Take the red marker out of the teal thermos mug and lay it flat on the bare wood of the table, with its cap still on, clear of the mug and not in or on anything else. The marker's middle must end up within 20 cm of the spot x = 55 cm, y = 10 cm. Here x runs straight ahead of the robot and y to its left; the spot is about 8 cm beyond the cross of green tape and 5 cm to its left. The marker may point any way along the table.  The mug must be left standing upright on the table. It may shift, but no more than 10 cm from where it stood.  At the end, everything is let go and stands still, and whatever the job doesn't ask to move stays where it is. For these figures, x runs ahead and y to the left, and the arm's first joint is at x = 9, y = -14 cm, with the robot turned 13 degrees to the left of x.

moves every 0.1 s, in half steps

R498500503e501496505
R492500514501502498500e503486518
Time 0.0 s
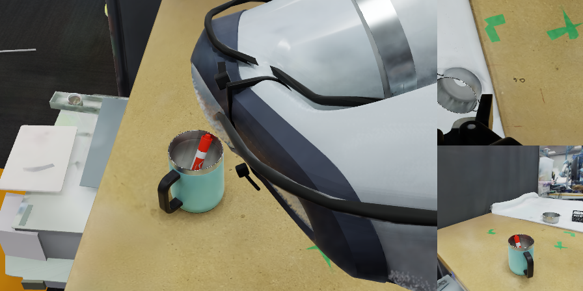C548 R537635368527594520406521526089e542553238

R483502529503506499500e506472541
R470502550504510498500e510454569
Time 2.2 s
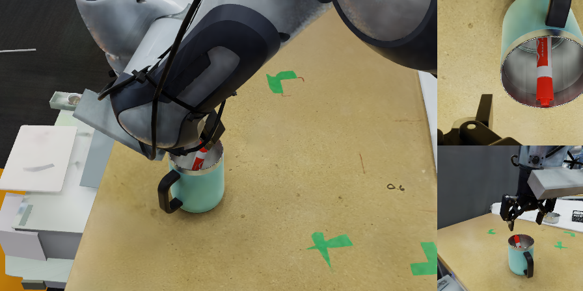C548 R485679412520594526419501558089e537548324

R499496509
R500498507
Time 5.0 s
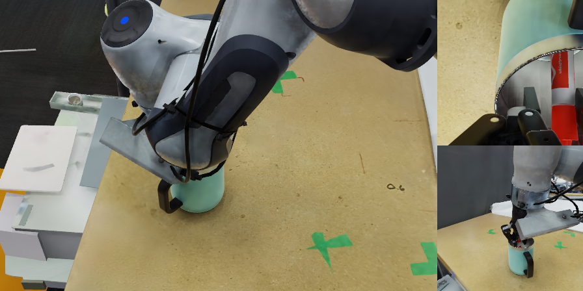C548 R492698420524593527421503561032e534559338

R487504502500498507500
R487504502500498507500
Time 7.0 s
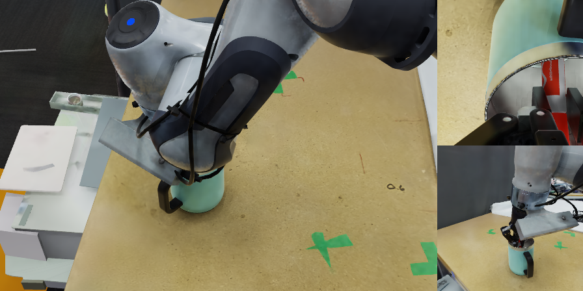C548 R490700420520594527420500560018e535559339

R503496499501500498480
R503490499501500498484
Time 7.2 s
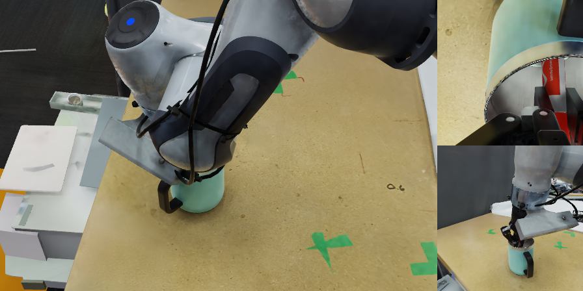C548 R490699420520594527420500560016e535559339

R503482499501502498484
R503458499498502499484
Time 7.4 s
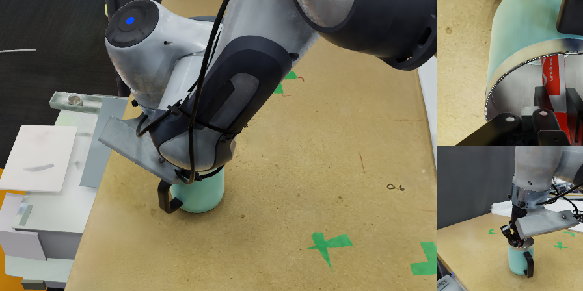C548 R490699420520594528420499560016e535559338

R504434500
R513398505
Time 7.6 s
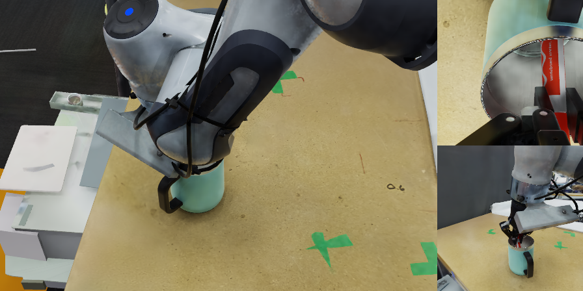C548 R489694421519594528420498560016e536557336

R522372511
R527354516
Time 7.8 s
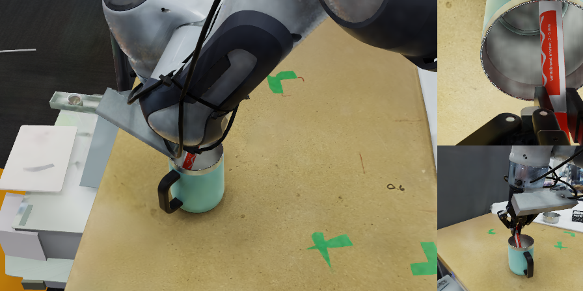C548 R490685423519594529420498561016e538553332

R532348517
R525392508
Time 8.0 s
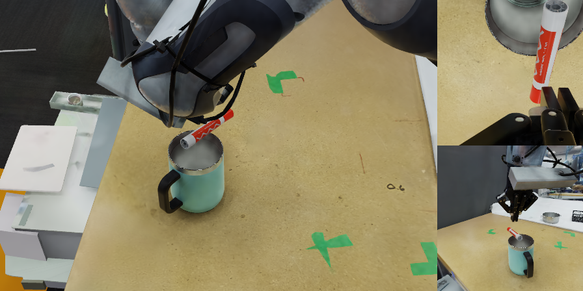C548 R493673425520594529420498561004e539549327

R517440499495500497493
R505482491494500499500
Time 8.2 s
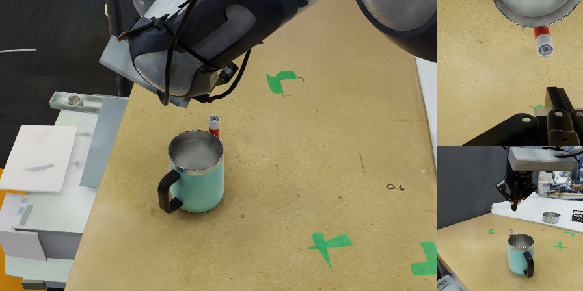C548 R494667426521593530420498560000e540547324

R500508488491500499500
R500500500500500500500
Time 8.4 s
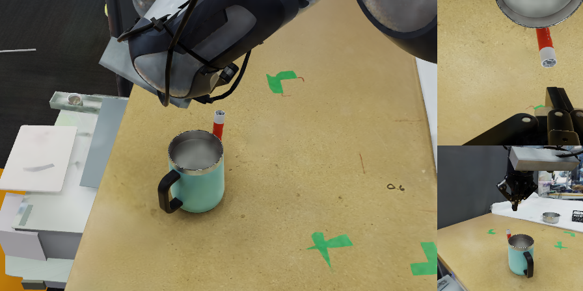C548 R494667426521593530420498560000e540547323

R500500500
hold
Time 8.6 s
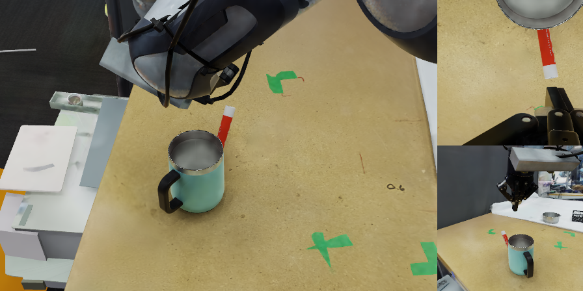C548 R494668425521593530420499560000e540547323

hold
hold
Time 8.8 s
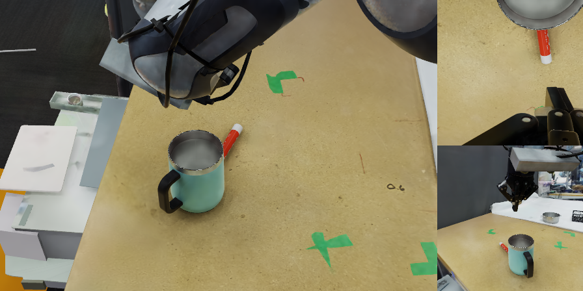C548 R494668425521593530420499560000e540547323

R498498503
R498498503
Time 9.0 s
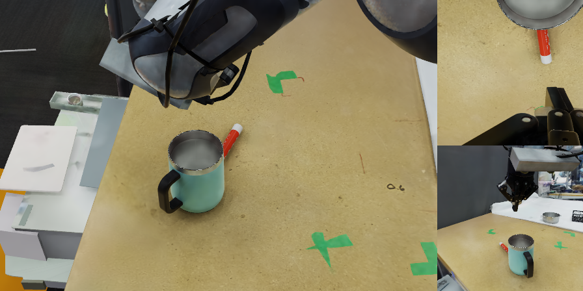C548 R494668425521593530420499560000e540547323

R506518522492494505538
R513540540483488509538
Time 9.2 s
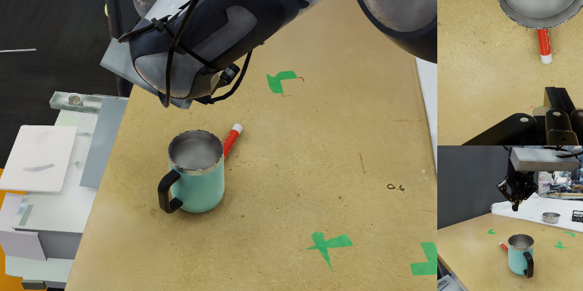C548 R495668426521593529419499559007e541547324

R516552551478486513536
R512574561474484517527
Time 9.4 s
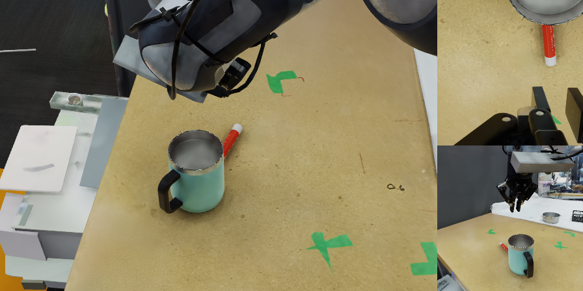C548 R498670428519595526418501557025e542548326

R504590568472482520518
R494590561472482520509
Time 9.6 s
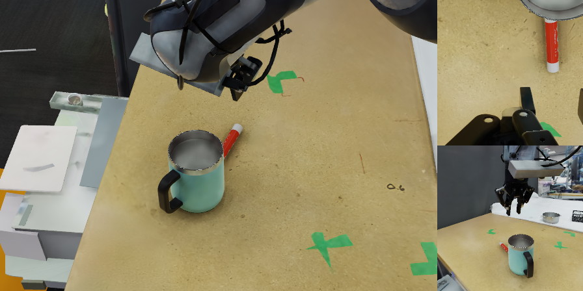C548 R500675431515597520415502553038e543551331

R488596558472482520500
R486596555472482520500
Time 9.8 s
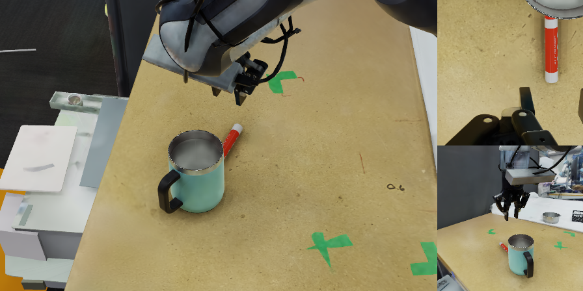C548 R501681434510598515413502549038e545555337

R485592549472484520500
R485570537477488514500
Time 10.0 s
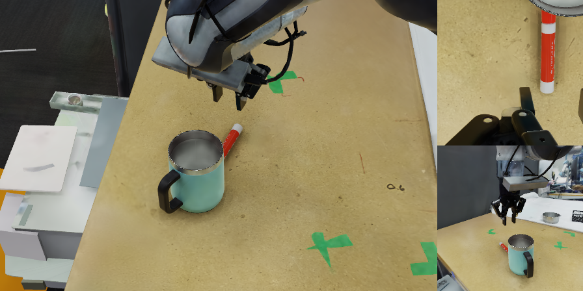C548 R501687437506599510411501546038e547560342

R485562528481492512500
R486554520485494510500
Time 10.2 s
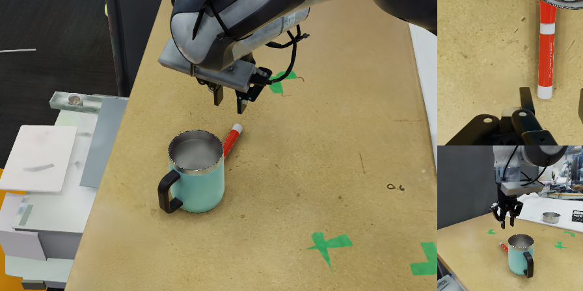C548 R502690439504600508410500544038e548563345

R485548514486496508500
R488546512487496506500
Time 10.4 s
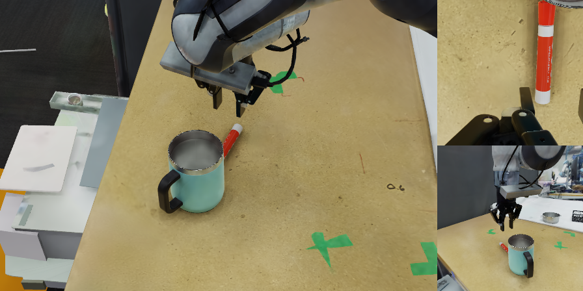C548 R501693440503600507410500543038e548565348

R489542510488498504500
R492538509488498504500
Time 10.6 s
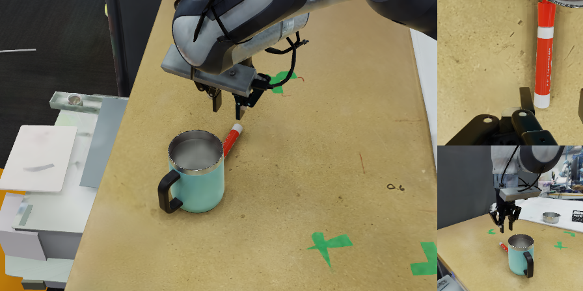C548 R501695440502600506409500542038e548567349

R493536508488498504500
R493534508488498504500
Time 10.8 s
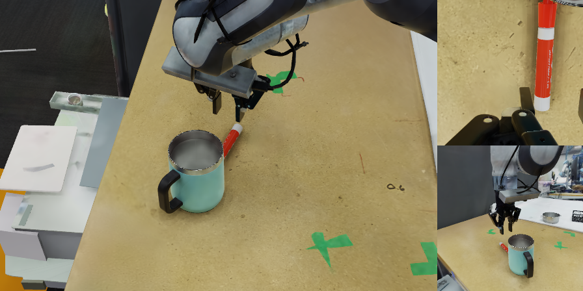C548 R501697441502600505409500542038e549568350

R493534508490498506500
R493532508491500504500
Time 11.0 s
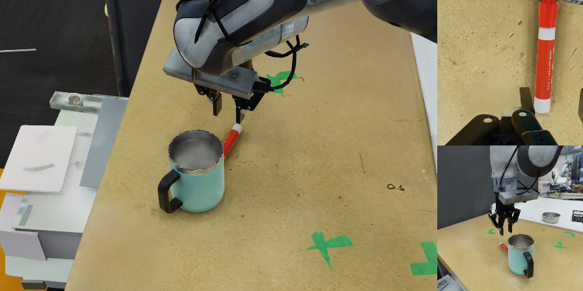C548 R501698441502600504409500541038e549569351

R492526505491500504500
R492520505491500504500
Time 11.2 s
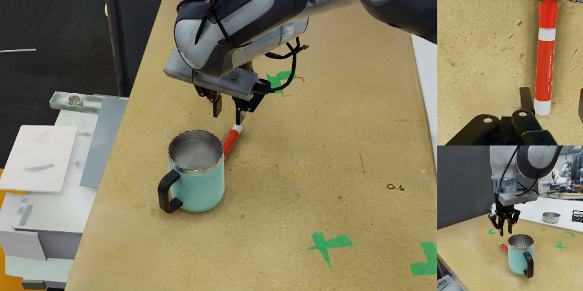C548 R501699441501600504409500541038e549570351

R493516503492500502500
R493516503492500502500
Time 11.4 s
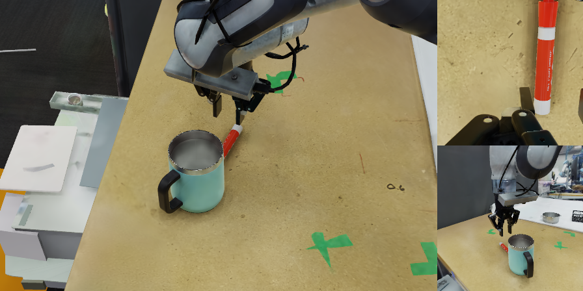C548 R501699441501600503409500541038e549571352

R493516500492500502500
R492514502493500503500
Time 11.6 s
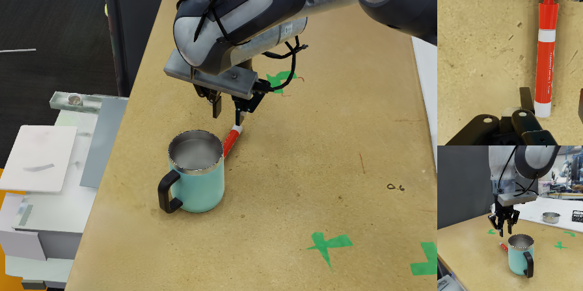C548 R501700441501600502409500541038e549571352

R495512501
R496506502
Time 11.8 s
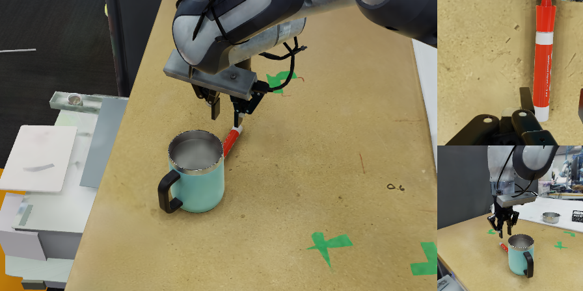C548 R500701442500600500409500541038e549573353

hold
hold
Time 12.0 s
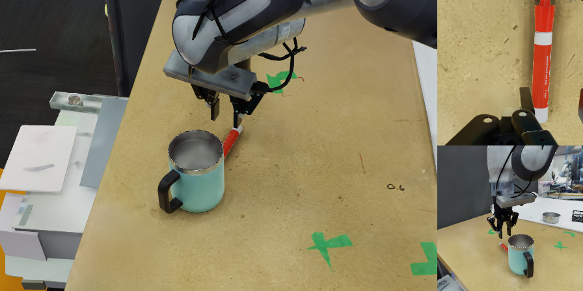C548 R500701442500600500409500541038e549573354

R501496498
R502496497
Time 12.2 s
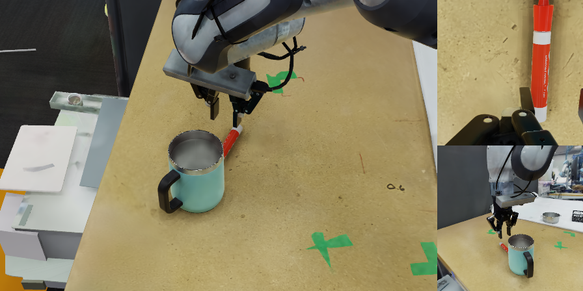C548 R500701442500600500409500541038e549573354

R502498497
R504498498
R504498498
R504498498
R504498498
R502498497
R500526496
R500548496
R500564496
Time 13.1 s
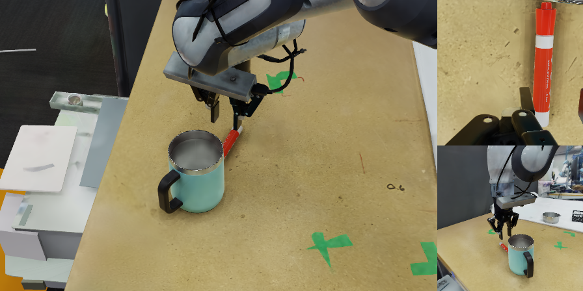C548 R500703441500600499409500541038e549574354

R499570502
R499568509
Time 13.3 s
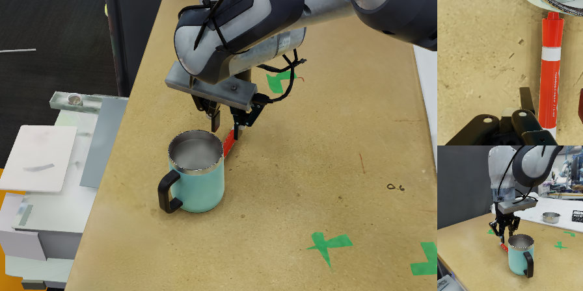C548 R500708439499600497409501542038e549576355

R498560515507500500500
R498550520508500498500
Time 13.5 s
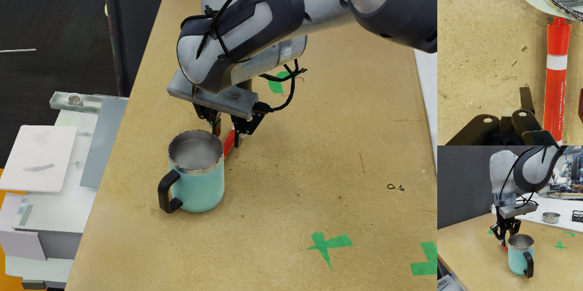C548 R501710439499600496409500542038e549578356

R496542523508500498500
R495536525509500496500
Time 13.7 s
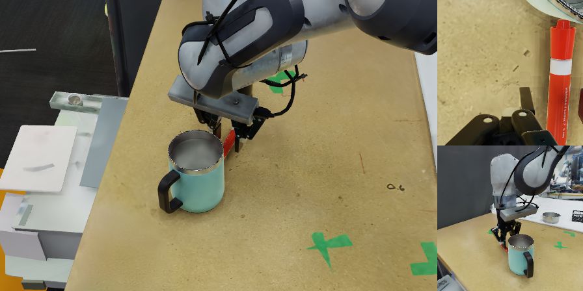C548 R501713438498600496409500542038e549579357

R494534526509500496500
R495534525509500496500
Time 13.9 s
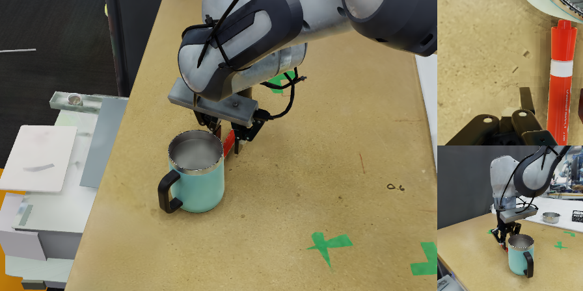C548 R501715438499600496409500542038e549580358

R495534525509500496500
R495530525509500496500
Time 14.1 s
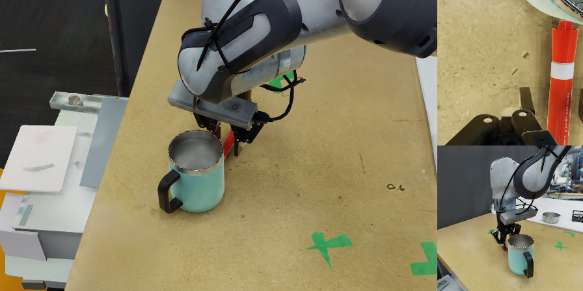C548 R500716438499600496409501542038e549581358

R495524525511502497500
R496520523511502497500
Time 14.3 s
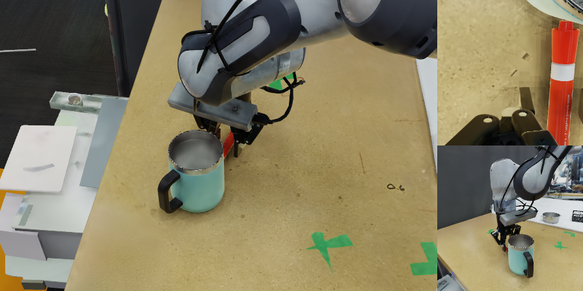C548 R500717439499600496409500541038e549581358

R497516524509502496500
R497516521509502496500
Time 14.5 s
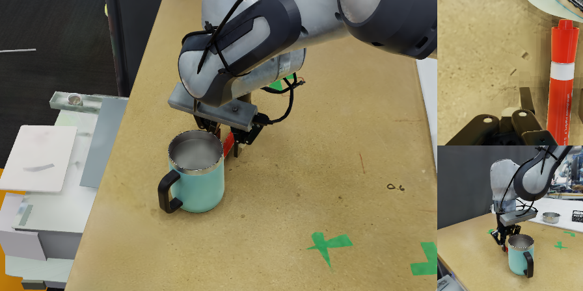C548 R500717439499600497409500541038e548582358

R497516521509502496500
R494514518507502497500
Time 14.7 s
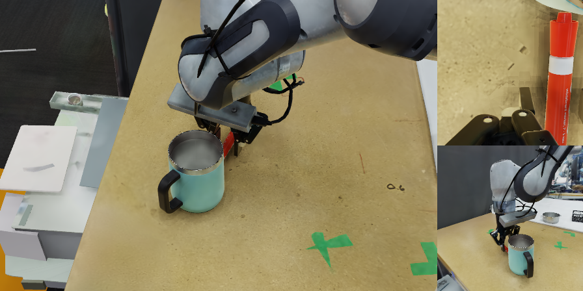C548 R500718440500600499409500542038e548582359

R496512511
R498506508
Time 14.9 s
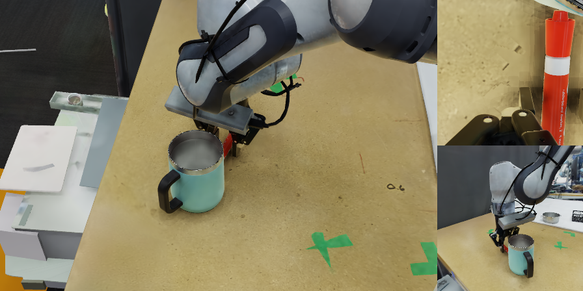C548 R500719441500600500409500542038e547583359

R501500505
R503498502
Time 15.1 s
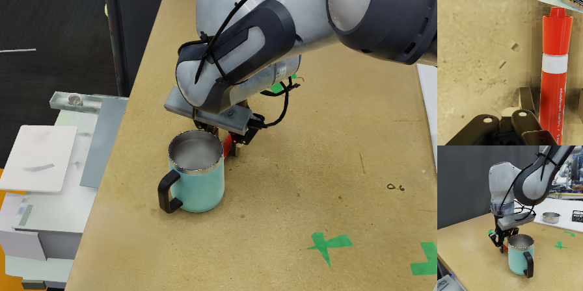C548 R500719442500600500409500542038e547584359

R503496499
R502498497
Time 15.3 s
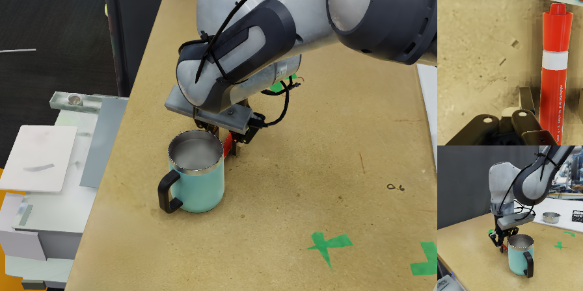C548 R500719442500600500409500542038e547584359

R500498496
R500498496
R500498496
R500498496
R500498496
R500498496
R500498496500500500462
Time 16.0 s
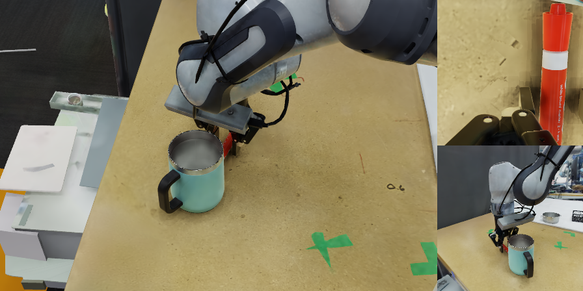C548 R500719442500600500409500542038e547584359

R500498496500500500462
R500498496500500500464
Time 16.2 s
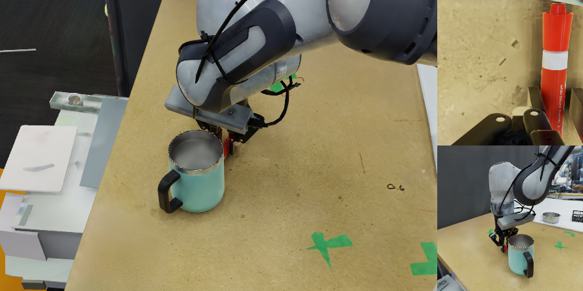C548 R500719442500600500409500542026e547584359

R500498496500500500474
R500498496500500500483
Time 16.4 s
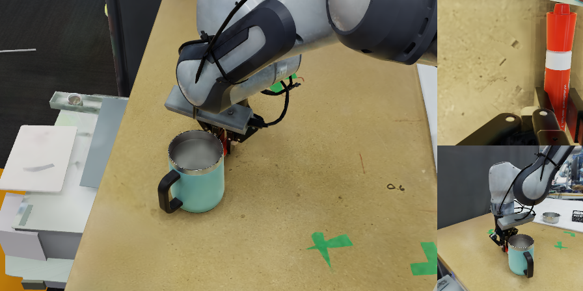C548 R500719442500600500409500542016e547584359

R500496496500500500484
R502490497500500500484
R503484499
R509464505
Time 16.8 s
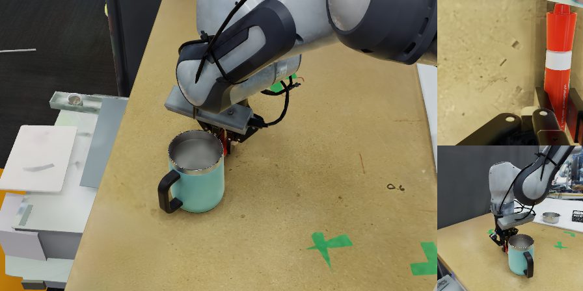C548 R500719442500600500409500542016e547584359

R517442510
R535428507
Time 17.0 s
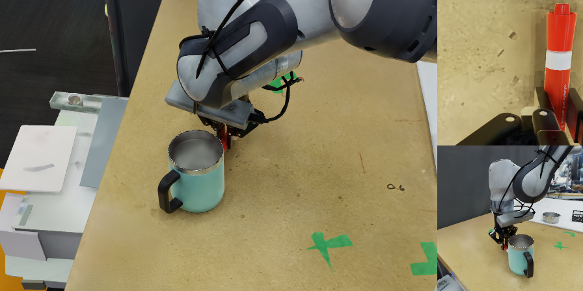C548 R500716444500600502410499543016e548582359

R551420500
R545438492
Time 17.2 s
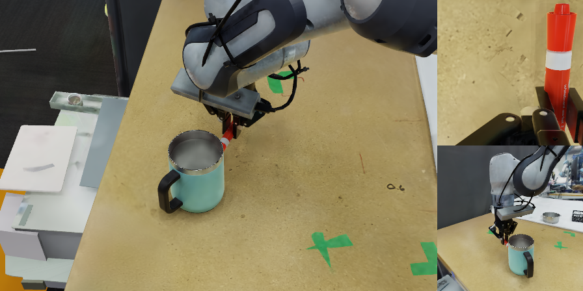C548 R504711445500600503410499544016e549579357

R530458485495496501490
R513478482493496500490
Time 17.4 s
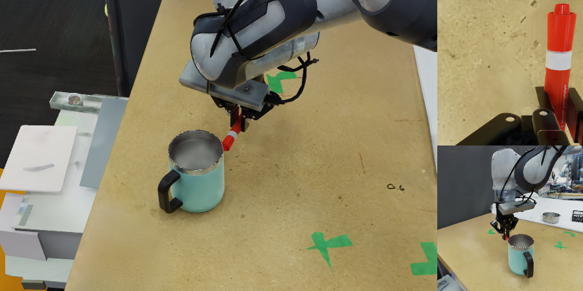C548 R506708445501600503410499544016e551577356

R501490482493496500490
R498494485493496500490
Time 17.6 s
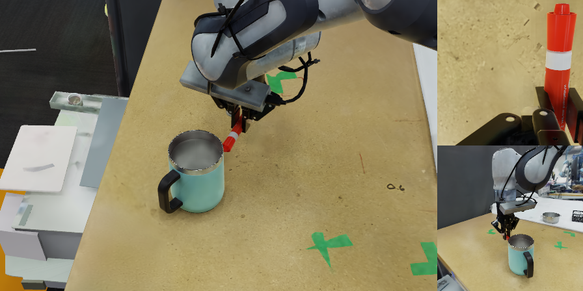C548 R506708444501600503410499544016e551576356

R500492488495496501490
R500490493495496501490
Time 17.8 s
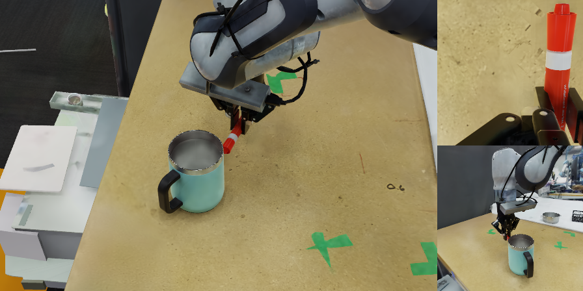C548 R506708443500600501410500543016e551576356

R502490497
R501494498
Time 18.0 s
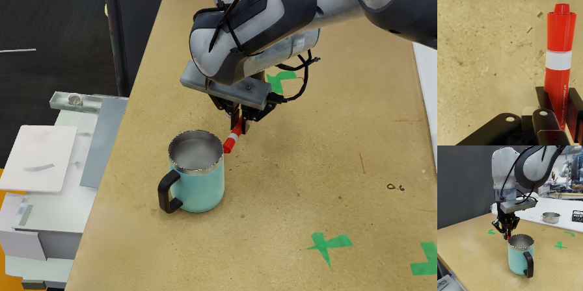C548 R506707443500600500409500542016e551576355

hold
hold
